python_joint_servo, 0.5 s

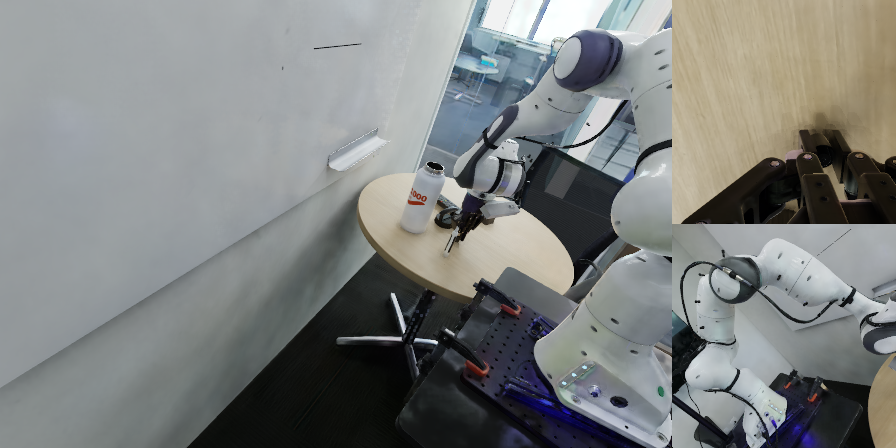R joints -46 51 -5 -109 9 160 -34, 367 -461 22, 0 1 -100, 42 91 0, 17. Camera 165 678 685, 42 -71 -56, -77 -61 19
arm.servo_j([-0.806, 0.895, -0.086, -1.903, 0.163, 2.799, -0.601])
arm.gripper.move(0.017)

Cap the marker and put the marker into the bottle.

arm.servo_j([-0.748, 0.661, -0.100, -2.075, 0.092, 2.761, -0.680])
arm.gripper.move(0.000)
